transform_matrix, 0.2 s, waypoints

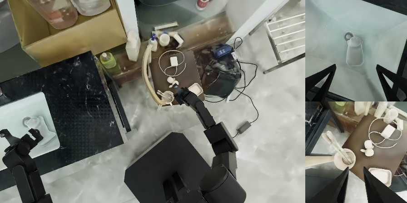R 397 -401 -280, 51 6 -86, 11 -99 0, 35. L 654 348 19, 47 1 -88, 3 -100 1, 99. Camera 339 -147 930, 9 -8 -99, -62 -78 0
right matrix: 0.855 0.114 0.505 0.397 0.099 -0.994 0.056 -0.401 0.509 0.002 -0.861 -0.280; gripper: 0.035
left matrix: 0.884 0.028 0.467 0.654 0.027 -1.000 0.007 0.348 0.467 0.006 -0.884 0.019; gripper: 0.099

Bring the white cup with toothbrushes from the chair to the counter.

right matrix: 0.863 0.120 0.491 0.398 0.105 -0.993 0.058 -0.398 0.495 0.001 -0.869 -0.291
left matrix: 0.874 0.029 0.485 0.651 0.028 -1.000 0.008 0.353 0.485 0.007 -0.874 0.033; gripper: 0.100
